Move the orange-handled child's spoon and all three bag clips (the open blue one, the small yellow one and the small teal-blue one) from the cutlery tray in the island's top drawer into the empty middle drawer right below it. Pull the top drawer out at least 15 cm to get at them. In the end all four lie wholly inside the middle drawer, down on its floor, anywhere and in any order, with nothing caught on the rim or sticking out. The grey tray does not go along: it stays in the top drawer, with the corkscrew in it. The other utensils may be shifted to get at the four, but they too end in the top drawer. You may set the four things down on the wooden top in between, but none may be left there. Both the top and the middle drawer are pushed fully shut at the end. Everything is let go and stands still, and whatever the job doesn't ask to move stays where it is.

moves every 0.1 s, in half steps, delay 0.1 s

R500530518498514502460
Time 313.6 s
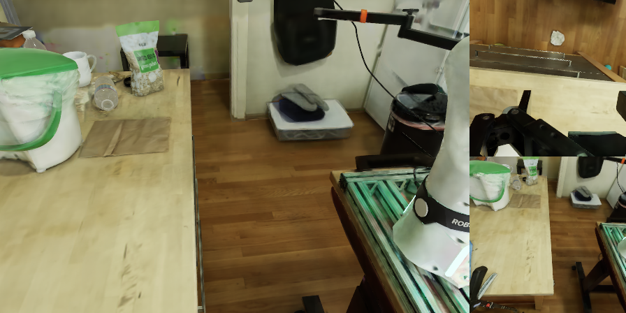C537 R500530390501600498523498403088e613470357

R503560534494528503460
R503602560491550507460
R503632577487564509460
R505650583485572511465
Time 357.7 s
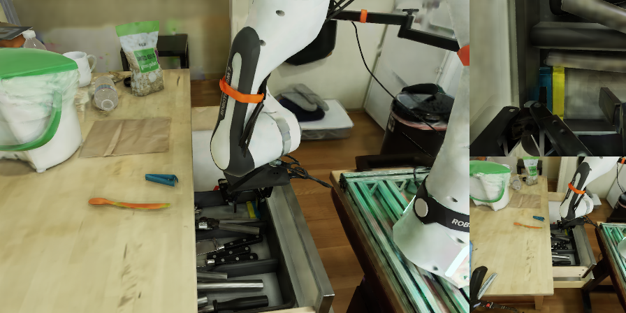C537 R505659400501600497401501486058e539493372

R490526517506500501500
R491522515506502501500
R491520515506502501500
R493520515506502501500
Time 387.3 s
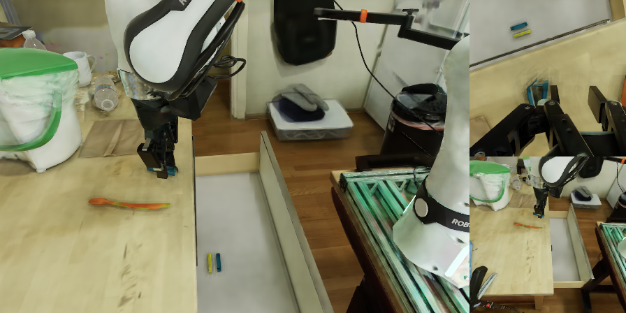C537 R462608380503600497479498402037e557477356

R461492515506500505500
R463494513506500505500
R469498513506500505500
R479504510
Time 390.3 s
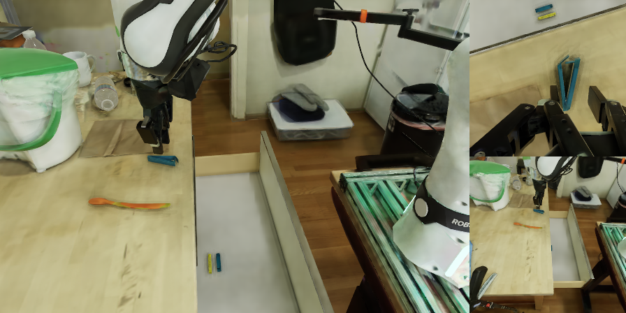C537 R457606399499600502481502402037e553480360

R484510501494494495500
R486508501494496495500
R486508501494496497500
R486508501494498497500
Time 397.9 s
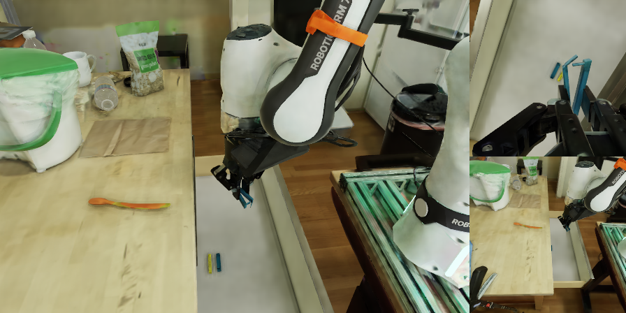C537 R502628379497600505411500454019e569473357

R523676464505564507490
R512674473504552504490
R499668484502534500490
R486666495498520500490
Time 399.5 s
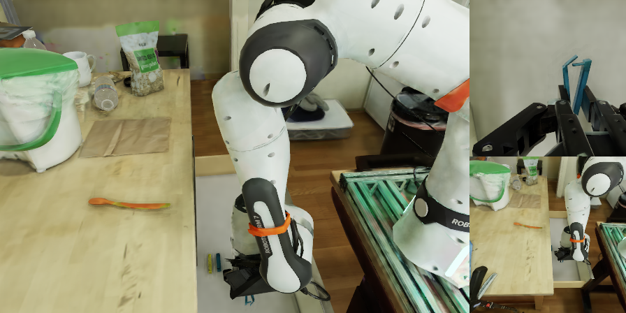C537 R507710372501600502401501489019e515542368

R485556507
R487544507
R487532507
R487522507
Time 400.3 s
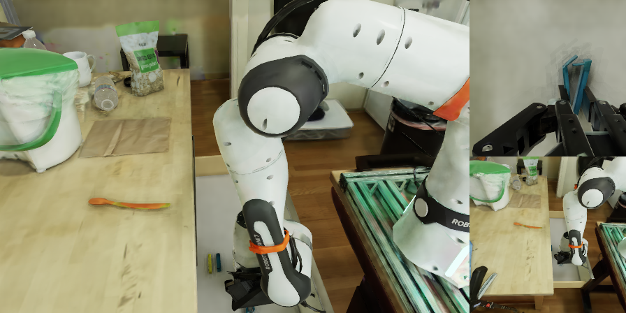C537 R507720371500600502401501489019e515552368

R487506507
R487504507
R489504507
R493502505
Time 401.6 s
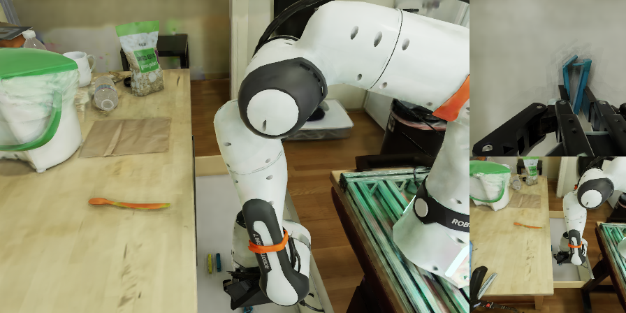C537 R506721372499600502401499488023e515553369

R500440500500500500505
R502394500
R504356498
R510324497
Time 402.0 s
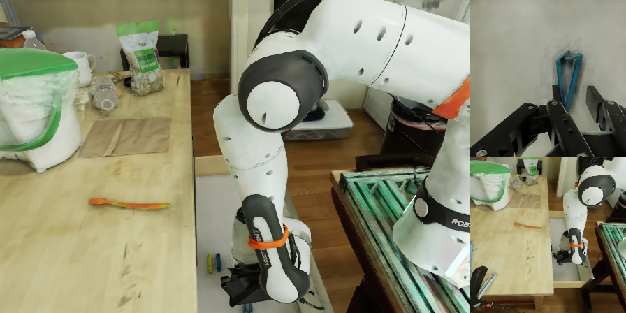C537 R504716373497600502401497488032e515548369

R516308495
R527294494497496490500
R537288493495492484500
R543282492492490479500
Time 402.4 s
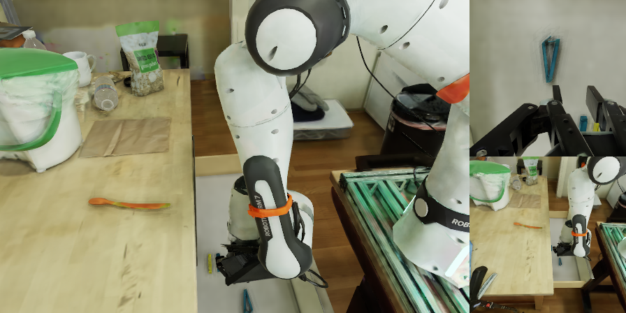C537 R501694373496600502401496486032e519526368

R545276494492488479500
R541274492492484481500
R537274489493482483500
R527276484497470492500
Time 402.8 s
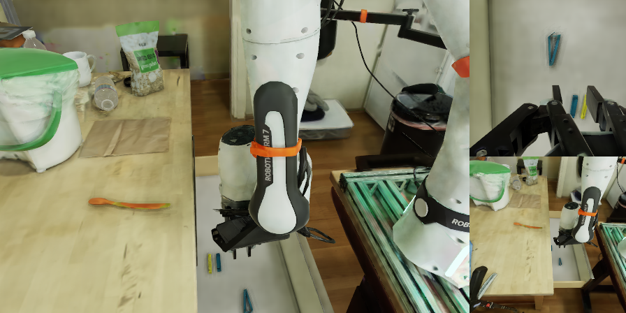C537 R502670373502600500402502480032e531501366

R520280482502460500500
R516284481503452506500
R512290479505450507500
R502296476505448509500
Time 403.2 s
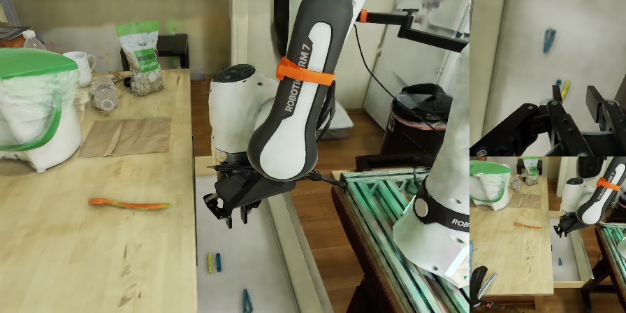C537 R498636373501600501408501460032e559477360

R492300473507448509500
R465328467503440506500
R441356465502432502500
R405402461500426496500
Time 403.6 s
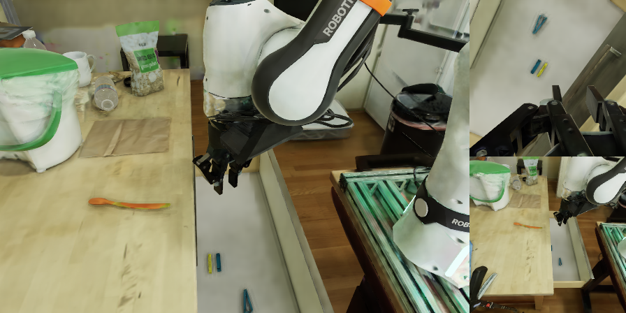C537 R492609371494600504424498435032e582468354

R375440463497424490500
R353474463495422484500
R337496461496422482500
R347522464494430481500
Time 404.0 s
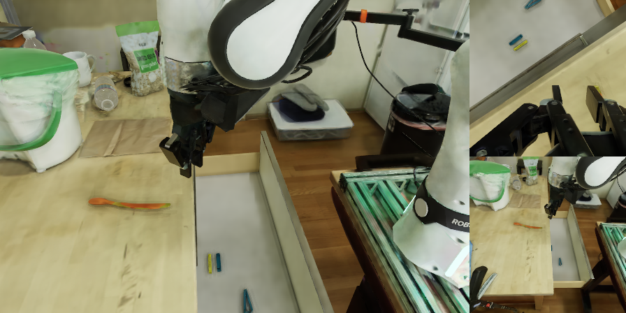C537 R475596367492600504455500411032e580469353

R363540466494438481500
R408562472493460483500
R444576475493478487500
R474558476495490490500
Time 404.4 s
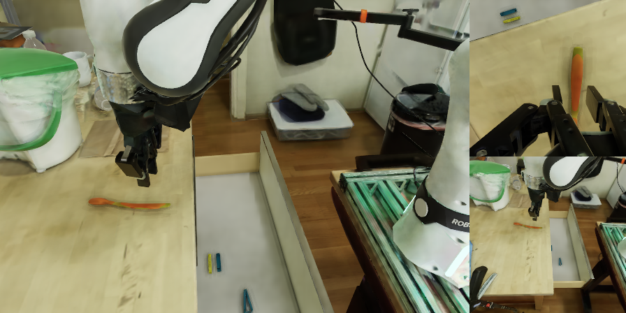C537 R457601365497600503483502401032e561475355

R488532477495496493500
R490506477
R492492479
R494490479
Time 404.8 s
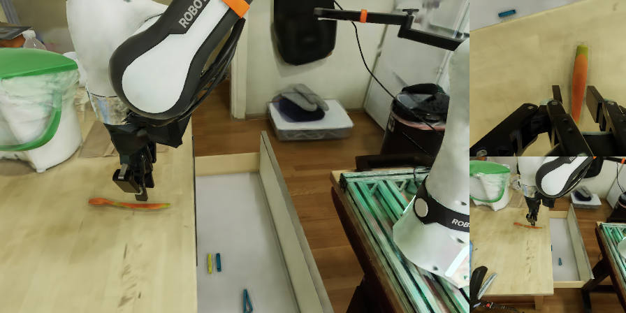C537 R455608365501600502486503401032e554478355

R498492480
R500494482
R503496488
R505496494
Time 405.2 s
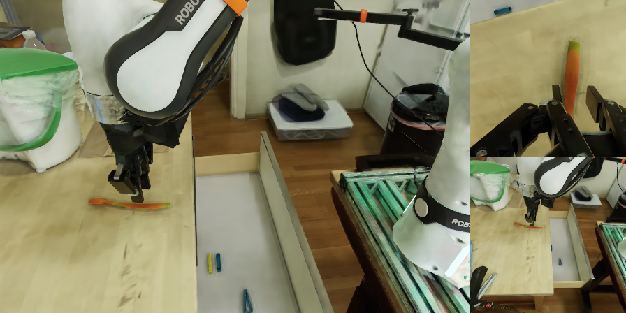C537 R454607362500600501486501401032e554478355

R506498501
R506498503
R506498503
R504498504
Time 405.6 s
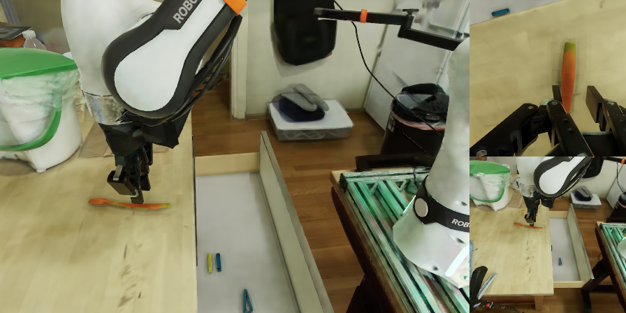C537 R454607362500600500486500401032e554478355

R502498504
R502498502
hold
hold
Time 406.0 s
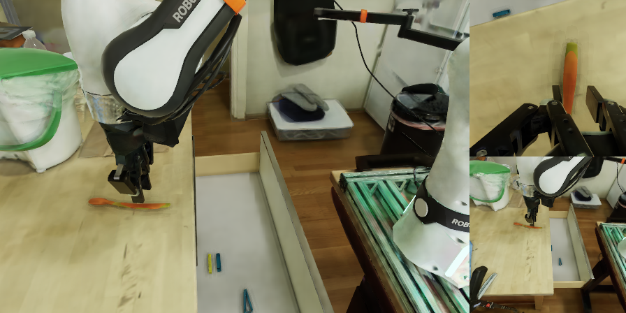C537 R454607362501600500486500401032e554478355

hold
R506518499
R510536497
R510550497
R508558497
R500554498
R496546500
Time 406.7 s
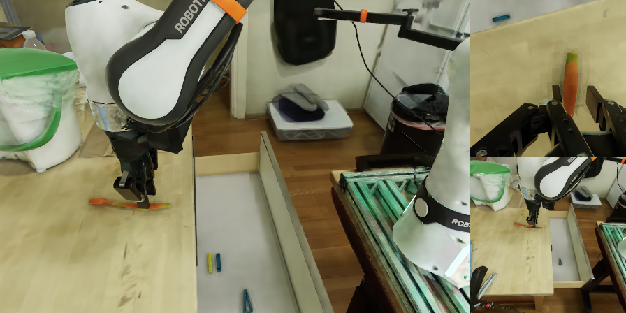C537 R456611362503600500486501401032e553479355

R492536501499502506500
R492530501499502506500
R492524501501502506500
R494520501501502506500
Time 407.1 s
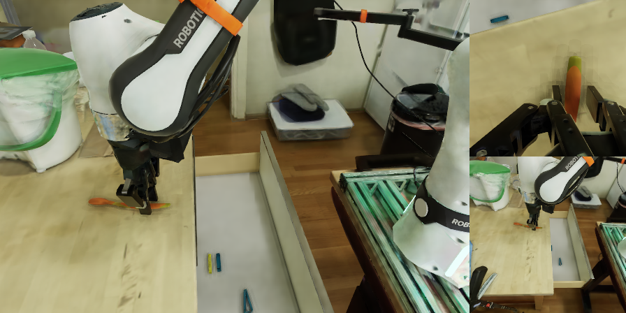C537 R456615362503600500486500401032e551480355

R494518499501500506500
R494518499501500506500
R494518499501500506500
R494518501501502506500
R496516502
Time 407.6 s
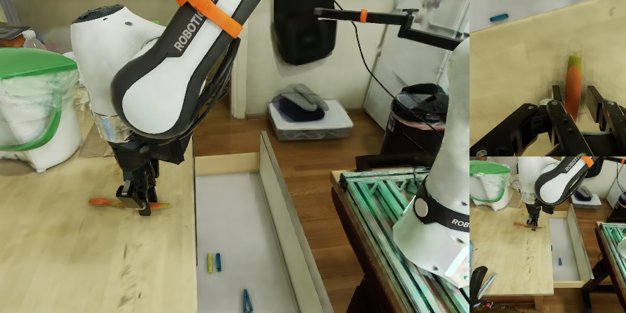C537 R456616362502600500486500401032e551481355

R498510502
R500508500
R502508500
R504508500
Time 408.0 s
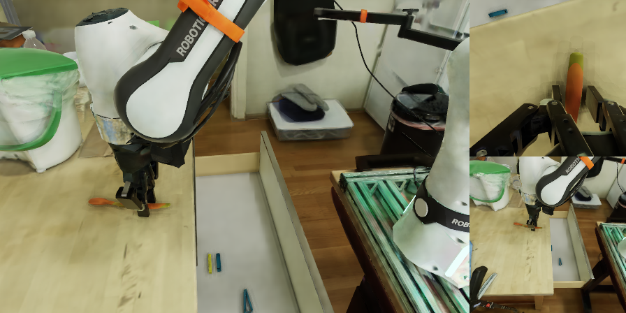C537 R455616362500600500486500401032e550481355

R504508500
R502502500
R502496498
R502496498500500498467
R502496498500500498467
R502496498500500498471
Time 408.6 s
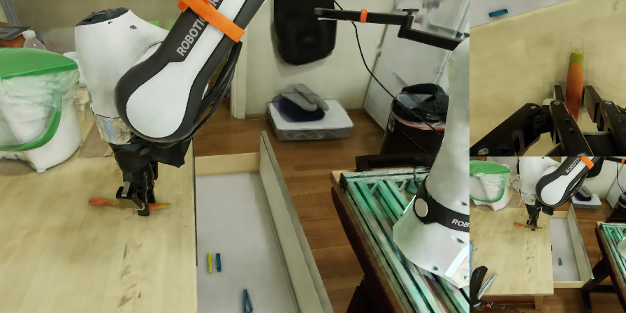C537 R455616362500600500486500401024e550481355

R502496496500500498481
R502496496500500498484
R502496496500500498484
R502496496500500498484
R502496496
R502496496
R502496496
R502496496
R504468496
R504440496
R519416512498508500490
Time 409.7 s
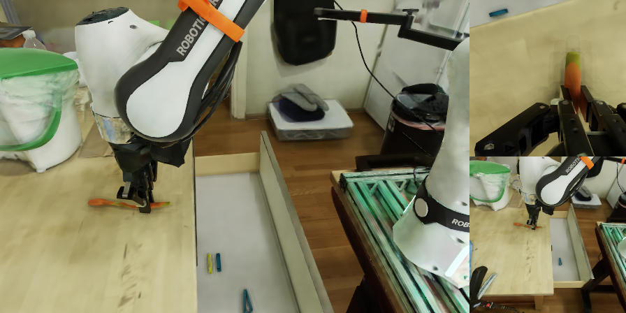C537 R455616362500600500486500401015e551480355

R534398527496514500490
R569410556490536505490
R599430579483556509490
R628454598479568510490
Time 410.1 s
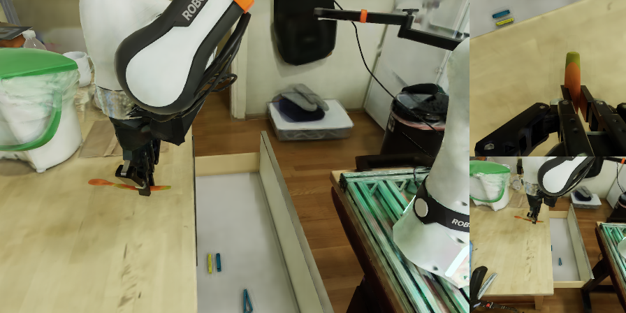C537 R457606367497600498476498403015e558476355

R637466609477574514490
R637472609478578516490
R635472604478578518490
R620486597478578518490
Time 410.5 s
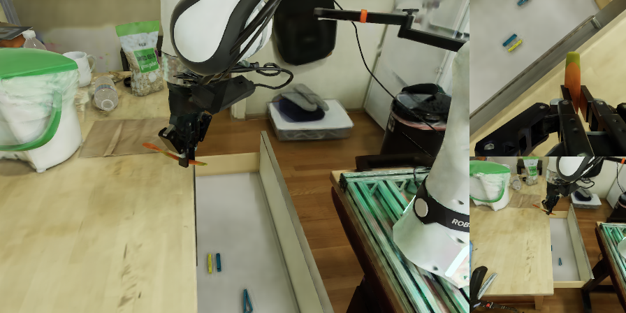C537 R475604385490599490442486420015e572471358

R604500594478578520490
R578542595480566520490
R555578601482554520490
R525616603484542519490
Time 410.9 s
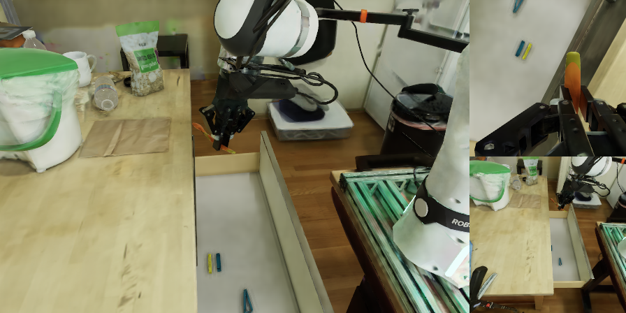C537 R490606398477596486419473447015e581469360

R501644604487536515490
R480662607487532513490
R464670611489530513490
R453676604487530515490
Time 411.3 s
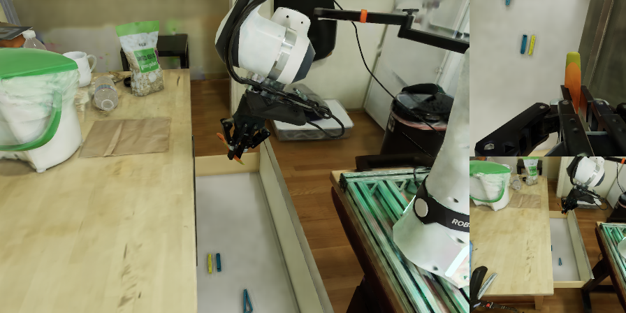C537 R497626413464592485412461474015e563476368

R443678595484530519490
R437674579490522521490
R434670564498516522490
R431668548504512520490
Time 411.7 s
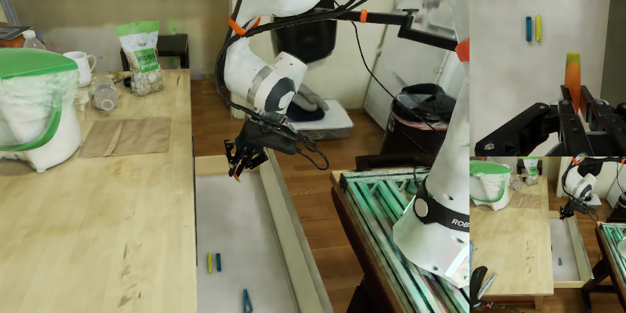C537 R497652425458590487410457490015e543494381

R429664534506510521490
R427662528508510521490
R425662525510510521490
R417656527508508519490
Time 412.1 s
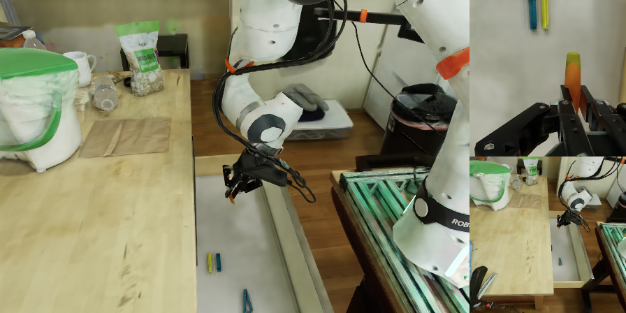C537 R493676429453588493412453495015e532514389

R407650526507504517490
R406632524505500516490
R410616520503500514490
R424602517503500514490
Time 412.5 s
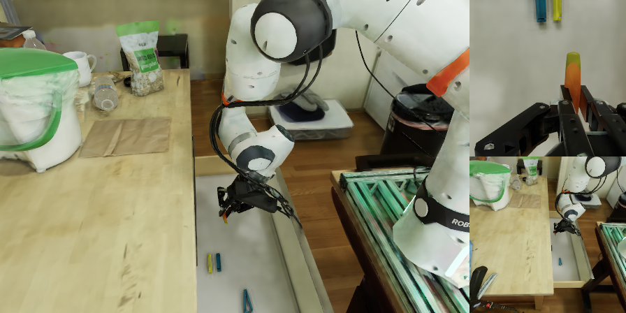C537 R487697430450587497413450497015e526535392

R436592514501500512490
R449578511501500512490
R453566510501500512490
R457550508501502512490
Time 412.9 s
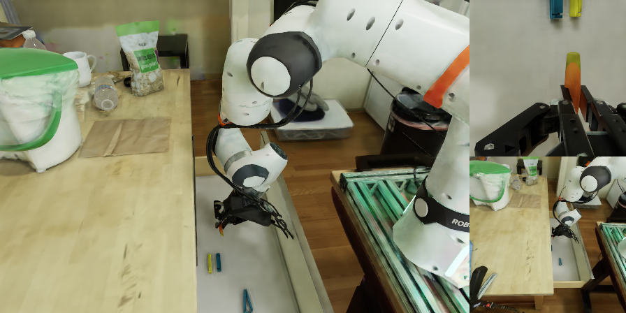C537 R485711431450587497414450496015e524549392

R459536506501502512490
R459522506501500512490
R459512506501500512490
R459506506501500512490
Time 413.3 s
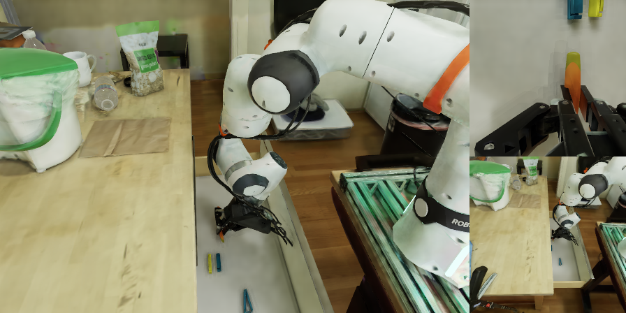C537 R485718430450587497413450496015e524556392

R461504505501500512490
R461500505501500512490
R461498505501500512490
R459494504501500512490
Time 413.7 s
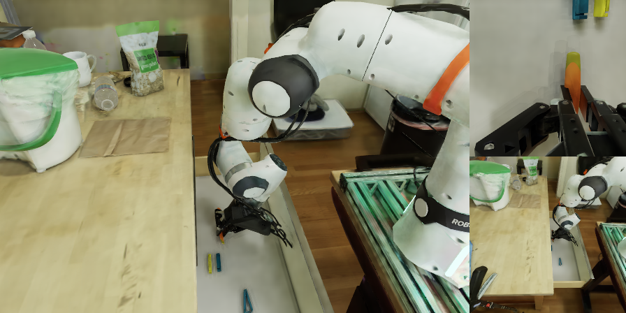C537 R485720430450587497414450496015e525558392

R459492504501500512490
R459492504501500512490
R459492504499500512490
R468494503499500510490
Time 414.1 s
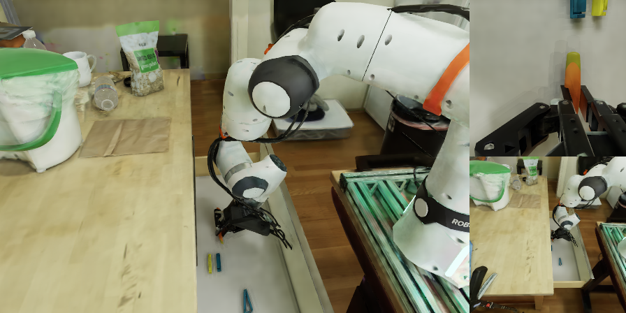C537 R483719431449586498414449496015e525558392

R478496502499500506490
R490500501
hold
hold
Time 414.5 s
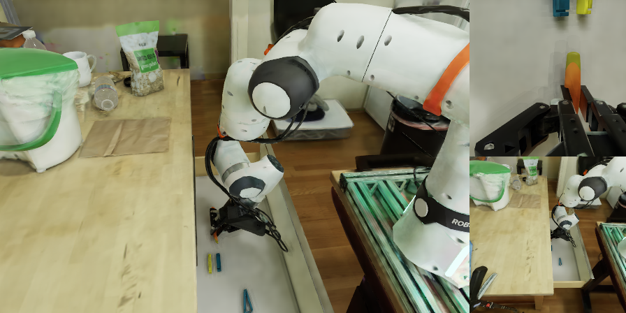C537 R480719431446584497416446496015e525558392

R504500504
hold
hold
hold
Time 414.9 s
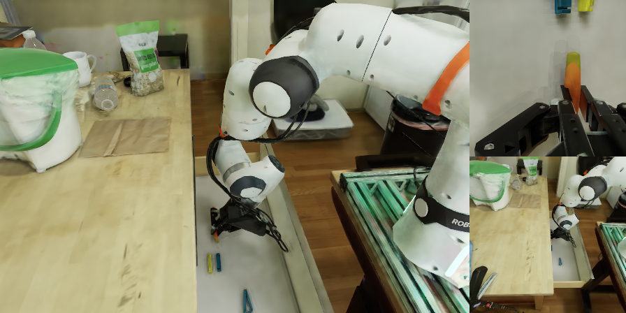C537 R480719431446584498416446496015e525559393

R498498496
R498498496
hold
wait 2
R502498500500500500514
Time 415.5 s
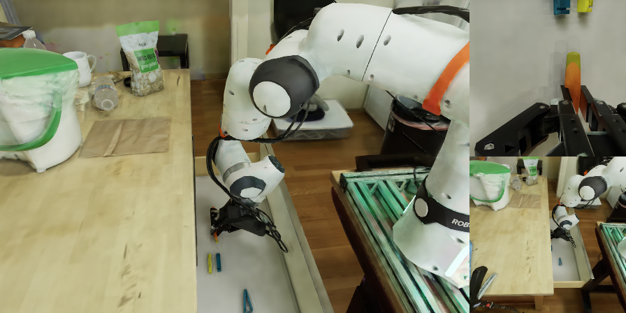C537 R480719431445584498416445496015e525559393

R502498500500500500513
R508472499500500500513
R516444499500500500505
R518402500
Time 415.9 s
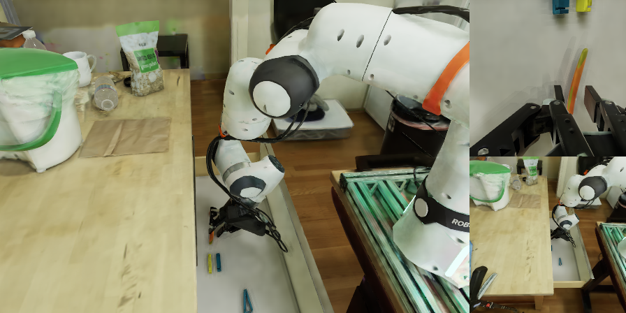C537 R480718431445584498416445496029e525557393

R518364500
R524336500498500500471
R536322499498498498471
R566318502497494490475
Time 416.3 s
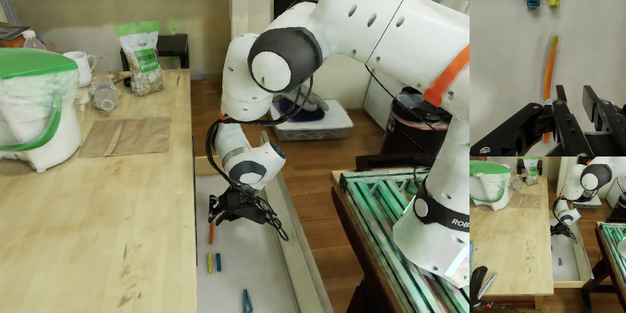C537 R479707433445584499417445496025e525547394

R594320506496492482485
R617328512494492477495
R627332517494494475500
R643354523492496473500
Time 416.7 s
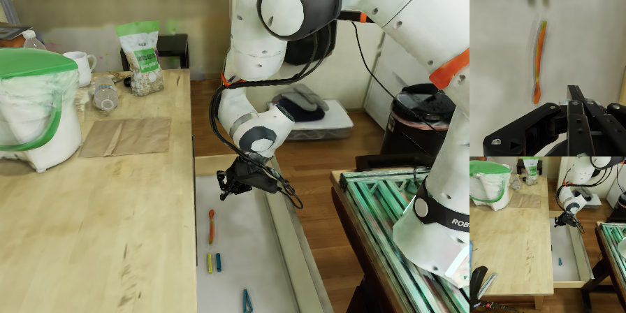C537 R489681438451587496413451490000e530522392

R656374530493498471500
R669412537493500471500
R677444544493502469500
R678468548491504469500
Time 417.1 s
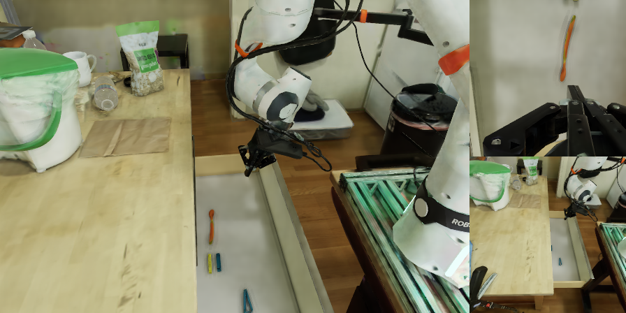C537 R511665446464593494408463486000e538507392

R676482552491504469500
R664500551490504473500
R656518552490504475500
R607570534491504491500
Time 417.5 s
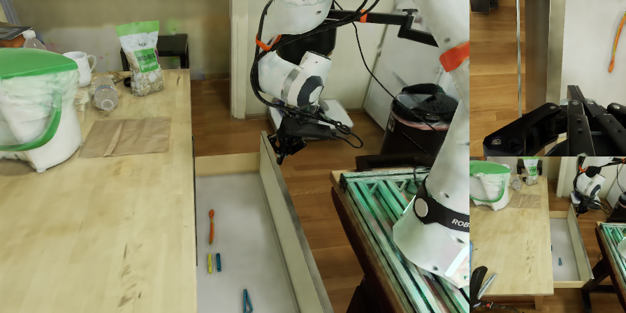C537 R537662456478597492404477486000e542505396

R563616520490504503500
R523630510491502511500
R503630508495502514500
R495592510497502510500
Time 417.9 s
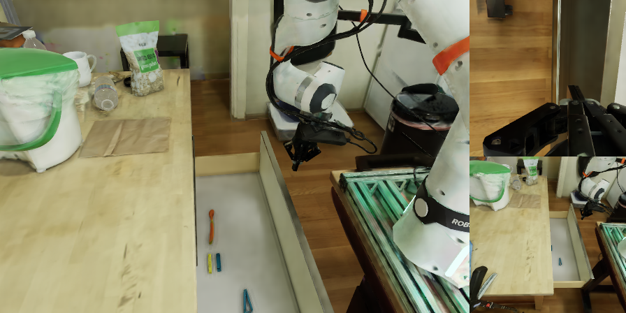C537 R548674458478597488404476489000e544513405

R491554513499502506500
R487522515
R485504515
R487498511
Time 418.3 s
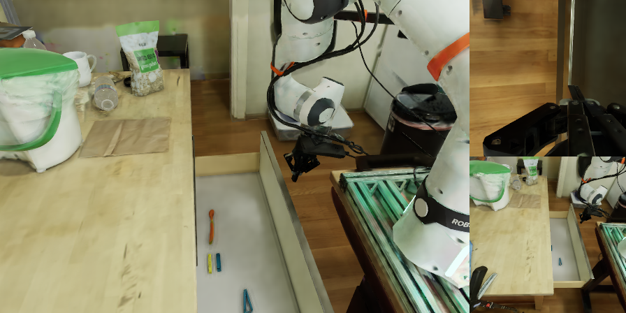C537 R548683458476596487404475488000e544522410

R491500507
R496500504
hold
hold
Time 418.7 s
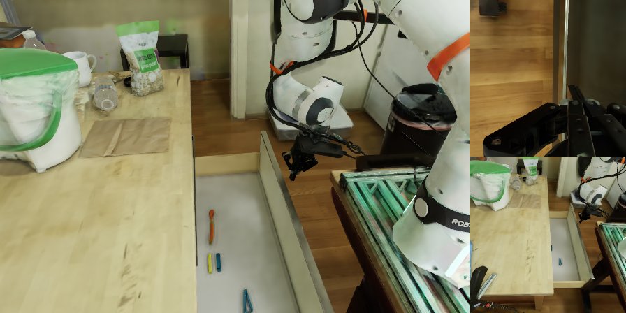C537 R547683459475596488404473489000e544522410

hold
hold
hold
hold
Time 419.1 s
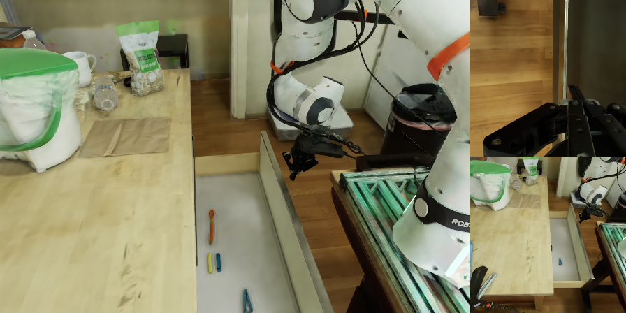C537 R547683460474596488404473490000e545522410

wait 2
R482506496500500502500
R466510495
R452510494500500504500
R444510493500500504500
R438506494499500506500
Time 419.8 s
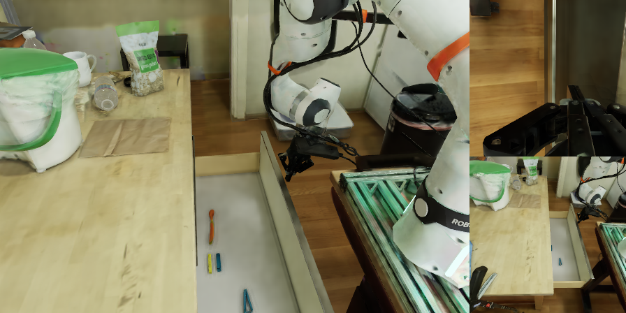C537 R542684459472595487405470489000e544522410

R432506494499502508500
R405504489497502514500
R375504487494502520500
R353504483494502526500
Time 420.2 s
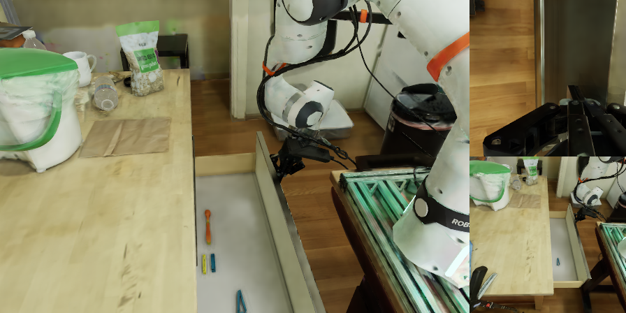C537 R533684458467594487407466490000e543523409

R343506482494502528500
R343506482491504529500
R349508482491502529500
R357508485492502527500
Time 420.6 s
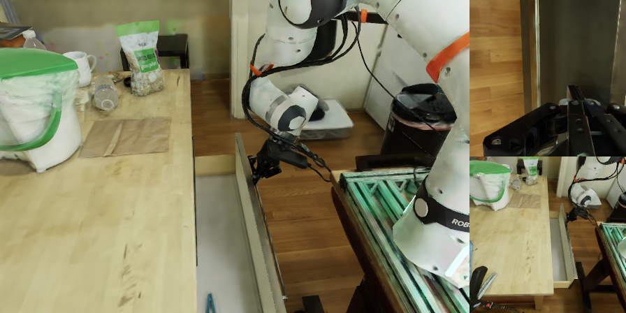C537 R511684455454587485413452491000e542526409

R363510488492502527500
R369510488494504526500
R374510489494504526500
R380510489494502526500
